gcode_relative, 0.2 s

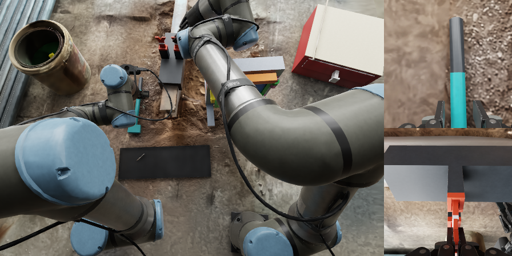R 680 68 203, 1 64 -77, -100 1 -1, 6. L 522 255 0, 23 7 -97, 6 -100 -6, 36. Camera 159 -57 831, 27 6 -96, 8 -100 -4

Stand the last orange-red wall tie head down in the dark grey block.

T1 G91 G1 X0.4 Y-1.1 Z2.7 A0.0 B0.0 C0.6 S21.8
T2 G91 G1 X-0.1 Y0.9 Z0.7 A0.1 B-0.5 C-0.7 S0.3
